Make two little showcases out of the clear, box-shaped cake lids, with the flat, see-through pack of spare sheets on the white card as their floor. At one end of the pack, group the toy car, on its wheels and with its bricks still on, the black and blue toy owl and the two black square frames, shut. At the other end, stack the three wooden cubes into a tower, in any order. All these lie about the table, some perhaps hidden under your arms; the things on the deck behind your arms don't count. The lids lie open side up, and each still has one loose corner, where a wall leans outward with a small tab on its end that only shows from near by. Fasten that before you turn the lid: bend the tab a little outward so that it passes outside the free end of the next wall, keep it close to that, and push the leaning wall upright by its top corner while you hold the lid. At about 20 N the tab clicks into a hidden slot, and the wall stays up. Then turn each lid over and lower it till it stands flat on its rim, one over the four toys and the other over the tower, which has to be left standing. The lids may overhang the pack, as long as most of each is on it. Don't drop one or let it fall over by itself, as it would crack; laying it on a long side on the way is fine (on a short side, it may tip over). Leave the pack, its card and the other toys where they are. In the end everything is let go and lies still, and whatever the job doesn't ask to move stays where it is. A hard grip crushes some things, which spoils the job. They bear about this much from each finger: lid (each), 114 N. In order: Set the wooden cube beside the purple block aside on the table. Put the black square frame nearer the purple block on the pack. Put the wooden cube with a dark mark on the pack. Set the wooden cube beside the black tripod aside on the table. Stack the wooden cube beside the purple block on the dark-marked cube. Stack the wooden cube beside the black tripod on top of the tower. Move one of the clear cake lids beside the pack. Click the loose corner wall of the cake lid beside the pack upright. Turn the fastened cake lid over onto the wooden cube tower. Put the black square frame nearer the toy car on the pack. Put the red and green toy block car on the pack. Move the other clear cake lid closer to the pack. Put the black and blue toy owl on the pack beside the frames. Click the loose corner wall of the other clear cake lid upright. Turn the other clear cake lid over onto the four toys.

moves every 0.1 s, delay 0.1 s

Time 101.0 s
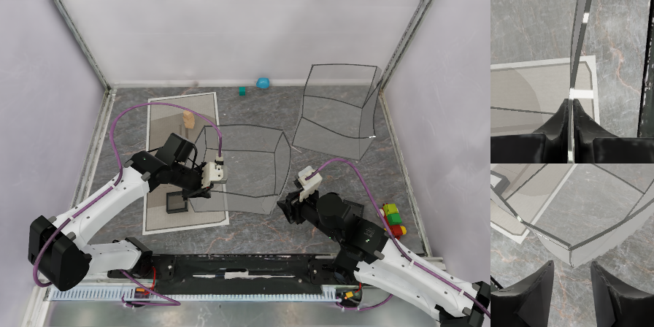C561 R526699335441536572579510560038 L474707339566575501504498400002

R510504489496500496500 L498500499
R510503490497500496500 L498500499
R510502490497500496500
R508503492497500496500
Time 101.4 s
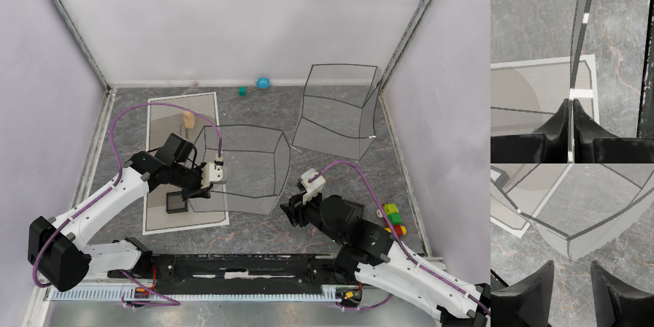C561 R528698332441537572579510560038 L474707339566575501504498400002

R506504494497500496500
R505505496497500497500
R504505496497500497500
R504505496497500497500
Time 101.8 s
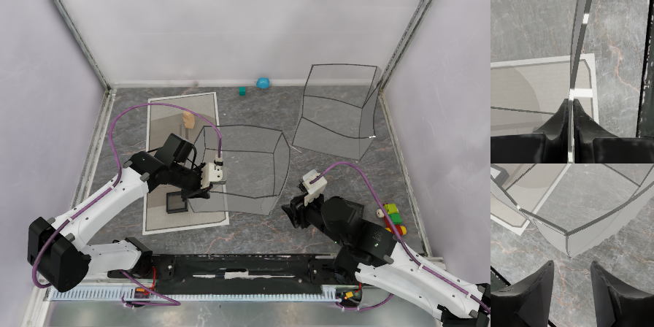C561 R529698331441538572579509560038 L474707339566576501504498400002

R503505496497499497500
R503504497498499498500
R502503497
R500502497
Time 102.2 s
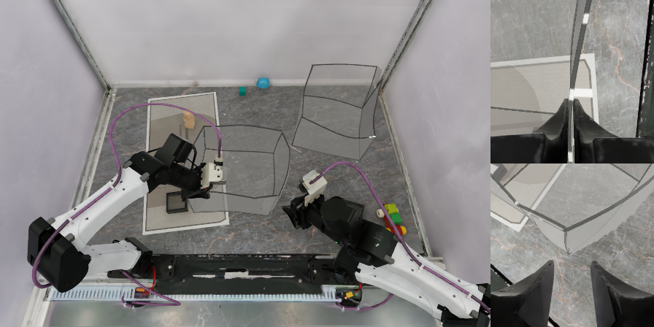C561 R530699331442540571580509560038 L474707339566576501504498400002

R499500498
hold
hold
hold
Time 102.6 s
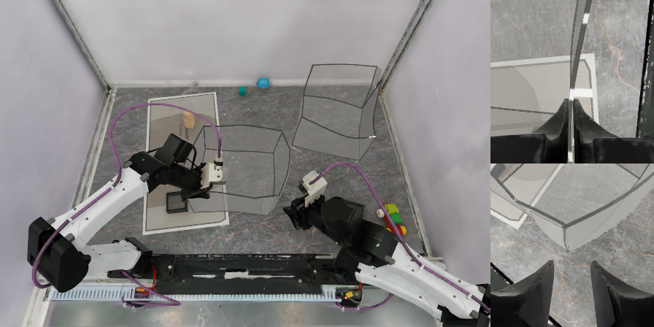C561 R530699330442541571580509560038 L474707339566576501504498400002

hold
hold
hold
R502496498505494497462 L498502497498500501540
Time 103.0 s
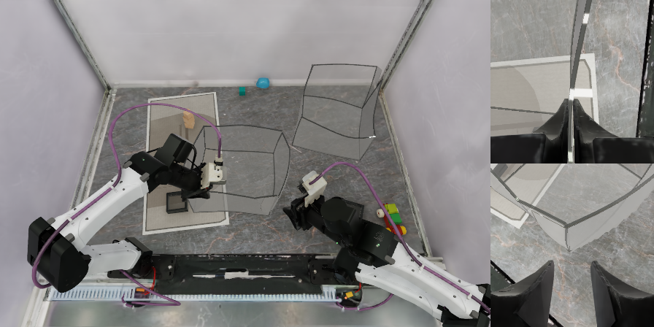C561 R530699330442541570579509561038 L474707339566576501504498400002

R504493495510488494462 L496503493496500502540
R506493498515484491476 L495494490496503502540
R507496503518482488500 L494485487496506502539
R506502509520482485500 L490471489501511501535
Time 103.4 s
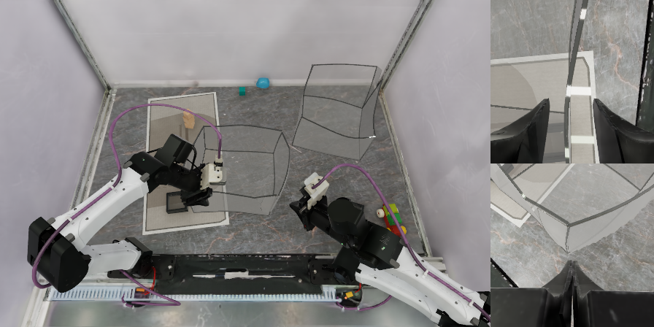C561 R531697330437537569574502567000 L473707338564577500504497400050

R504506512520482484500 L487456493506515498521
R499507509516484487500 L489461495506513497500
R497508510516483488500 L482464495508515495500
R496507512517482489500 L476466495511517493500
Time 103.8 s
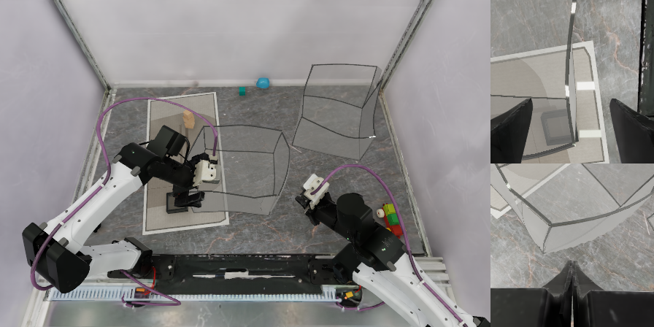C561 R534696334434534567565482573000 L469699338563578500496503400078

R496508512514485491500 L479470496510515493500
R496508515514485491500 L477471502514514491500
R495506516514483491500 L477475504516515489500
R496505515513485492500 L479479506514512490500
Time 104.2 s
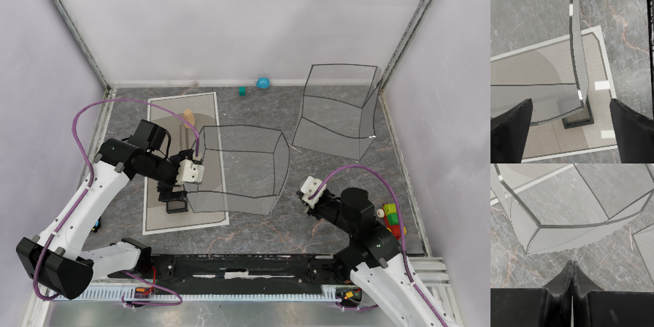C561 R535696338430532565556467576000 L460693341565576503487515402078

R498506519512486492500 L481482513516510489500
R497506519513484492500 L485484517518509488500
R499506520512486492500 L485486520517507487500
R502506521513487492500 L486494525517505487500
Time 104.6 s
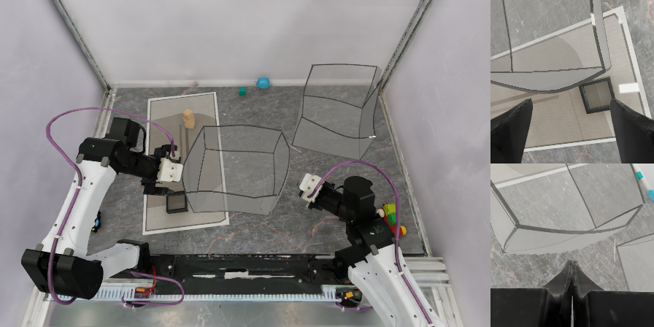C561 R537697345428531561546456577000 L450690347570571513486531406078

R500503519514485492500 L490503528516504486500
R500501518515486493500 L492508530515503485500
R499502514517486493500 L495510536518502484500
R498500510520485493500 L498510540521502483500
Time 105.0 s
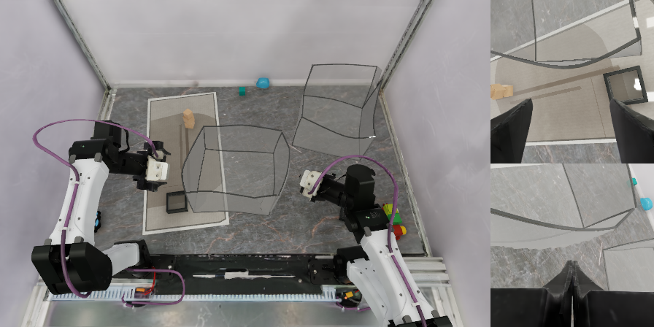C561 R539699352425533558535446576000 L444694355575563522490544411078

R498500506519487494500 L502506534520502485500
R499506502520487493500 L504507535522503485500
R499514499520486492500 L505507536525504485500
R500518498523486491500 L508511533527506485500
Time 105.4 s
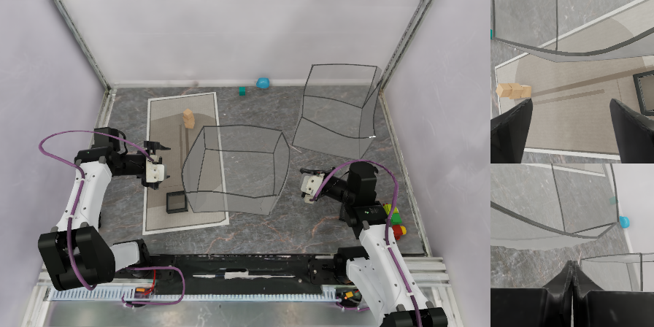C561 R540697355421527556524430568000 L443701364580551532496558418078

R500519497524485490500 L509511531528508486500
R499518496526485490500 L511504526531510488500
R498516495527485490500 L512499523532511490500
R498516494528485490500 L513496518533512492500
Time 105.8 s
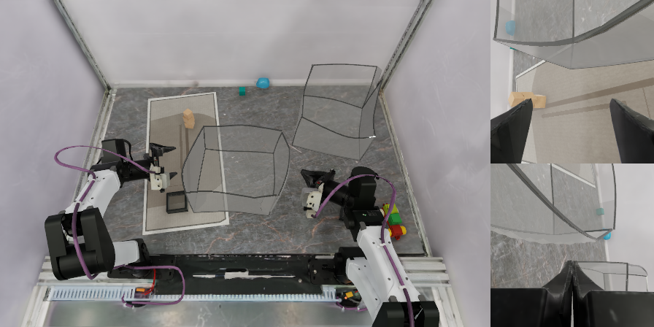C561 R541702356418523552508414550000 L445712372586535537499575434078

R497516493528486490500 L514494515533513493500
R497515494527486490500 L516493513532514494500
R497514495527487491500 L517493511531514495500
R493517496522487492500 L521499510525514496500
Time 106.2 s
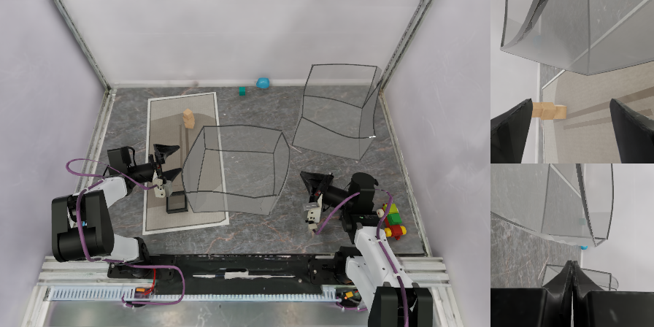C561 R541706356415520549495405531000 L447715375589524538498587451078

R489521496517488494500 L524506509519514496500
R481517496511487496500 L524505510512513496500
R476512496507487498500 L523503510507511496500
R473505493504487500500 L523495502504512495500
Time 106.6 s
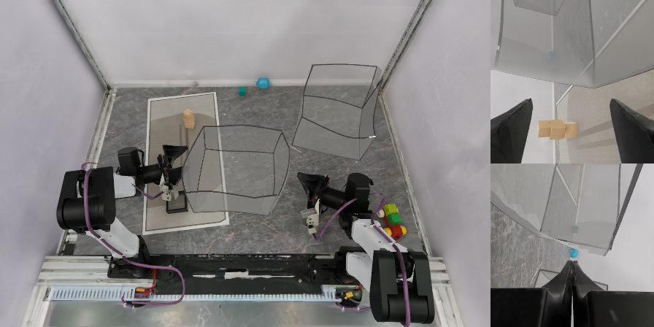C561 R538712357412521543486403519000 L453721378593518532495593465078

R475502493502489501500 L525489497503513494500
R480498492502490502500 L524485490502515493500
R485495492502491502500 L523485486500516492500
R490496492501493502500 L519486485499515492500
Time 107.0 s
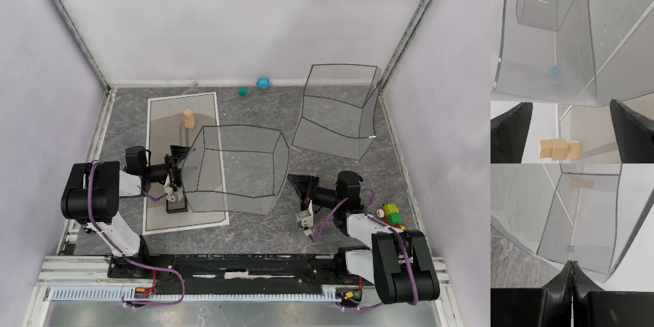C561 R532713357408520534484402515000 L458720378595515526494595468078

R488495490501492503500 L522487480498517491500
R487495489501491503500 L525487476498519490500
R487495488501491503500 L526486474498520490500
R486493487501490503500 L528485472498521489500
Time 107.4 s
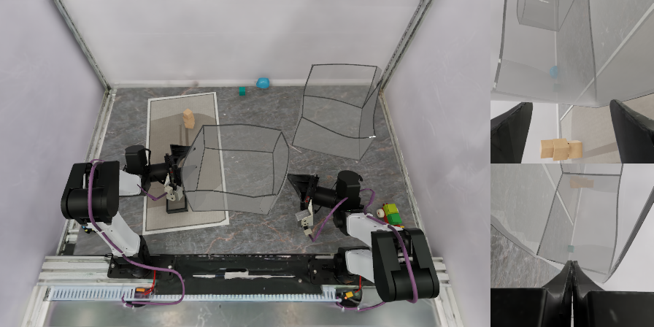C561 R532713357408520534484402515000 L458720378595515526494595468078

R485493486502490503500 L530485470498523489500
R484492485502489503500 L532484467498524488500
R483492485502488503500 L533483465498525487500
R483492485502488503500 L534483464498525487500
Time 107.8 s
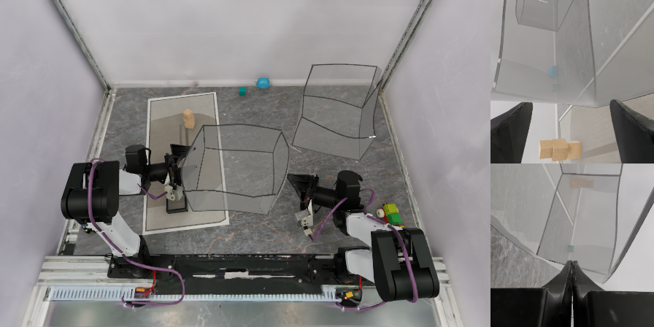C561 R532713357408520534484402514000 L458720379595515526493594467078

R484492485502488503500 L533483464498525487500
R484492485502488504500 L533483464498525487500
R484492485501488504500 L533483464498525487500
R483492484501488504500 L533483464498525487500
R484492484502488503500 L533483464498525487500
R484492484502488503500 L533483464498525487500
R484492484502488503500 L533483464498525487500
R484492484501488504500 L533483464498525487500
R484482485503488505500 L533469464493524488500
R485471485504488506500 L533455464487523488500
R486463487505488506500 L533444464481521490500
R487462488504487507500 L534440462475519490500
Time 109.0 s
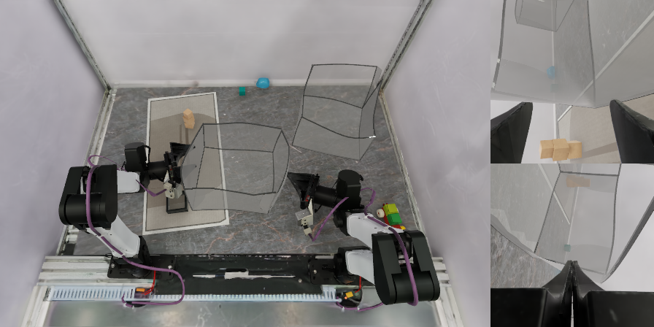C561 R532709358408518536485402511000 L458716379595517525493593464078

R489470488499485506500 L535448457468518491500
R489479487494483506500 L535457452462516491500
R488480486491481506500 L535458451459515489500
R486478484491479507500 L534455451459513488500
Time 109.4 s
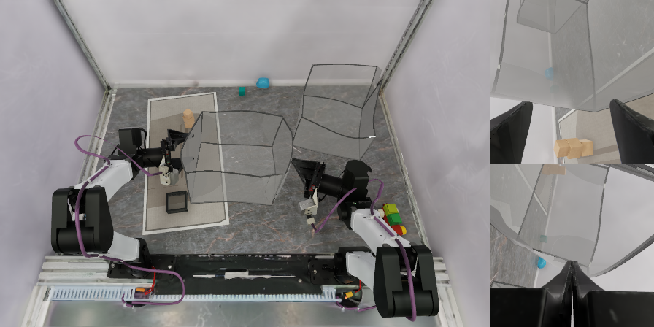C561 R534698363409513539487401504000 L459702378594524522490586449078

R484478484489478507500 L534454451459511487500
R483478483487478508500 L534453452460510486500
R482479482484477509500 L535454453461509485500
R482480481482477510500 L535454455462508484500
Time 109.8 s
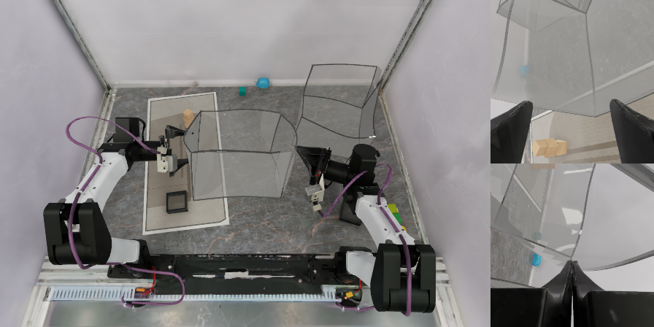C561 R537689368408513537489401508000 L460694373594529520495567426078

R481481480479477511500 L534456458463508482500
R480482479477477512500 L533456461465508482500
R479483477475478513500 L532459464467507481500
R479484477473479514500 L532459467469507481500
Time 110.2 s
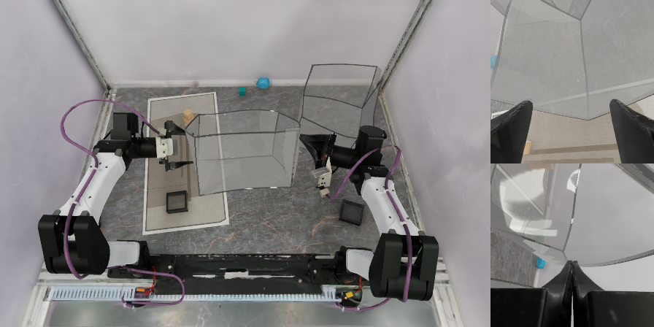C561 R539682374407515533491402520000 L462688369594529519506540409078

R479487476471481515500 L531459470471506480500
R479489475468482516500 L529461474473506480500
R478492473465482517500 L526466478474505480500
R477493472462482517500 L523468483476504481500
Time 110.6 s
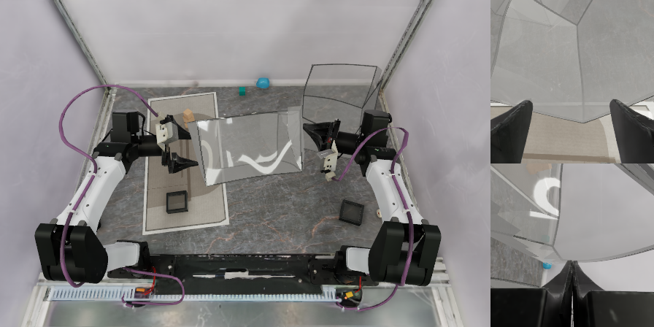C561 R541676380407517532495406534000 L466684364595524520519507402078

R476494470460482518500 L521468488478503481500
R475494468459483519500 L519468492479501482500
R474495466459485520500 L517470496480500483500
R473494466458486520500 L515473499481499484500
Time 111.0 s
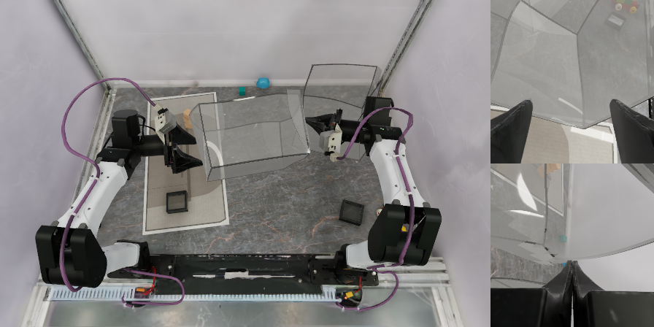C561 R542675383407521529497414552000 L468682363597517520523481405078

R471492466457486521500 L513475503481498485500
R470491468457486521500 L512478506481497485500
R469493467456487521500 L511480509480496486500
R468493466455488521500 L510484511479496486500
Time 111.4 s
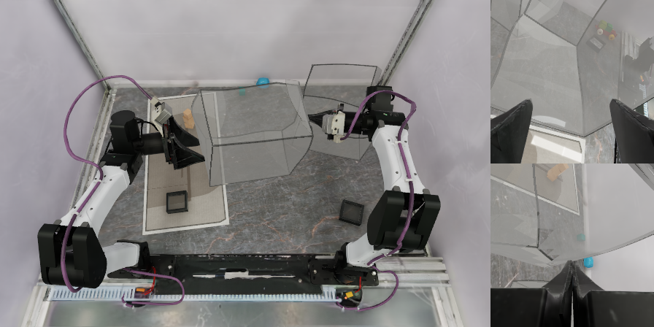C561 R543674386407523527502428569000 L470678363597509522524456413078

R466492466455489521500 L508485514478497487500
R464491467455489521500 L507487515478497487500
R462491467454489520500 L505487517478496487500
R461492467454489520500 L504489518478495488500
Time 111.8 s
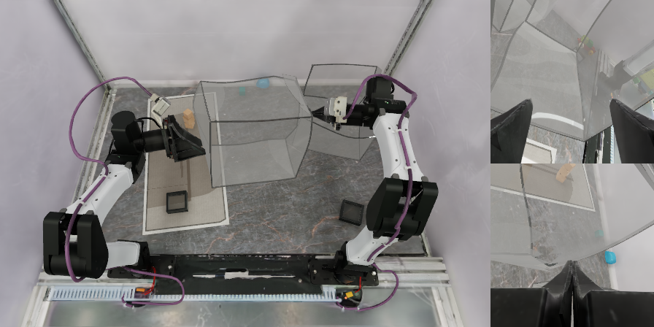C561 R544675390406524526509445583000 L471677365597504523520434428078

R458493467453489520500 L502490520477495488500
R457494467453490520500 L500491522477495488500
R455492469454490519500 L499493524476495489500
R454492470454490519500 L499495525475495489500
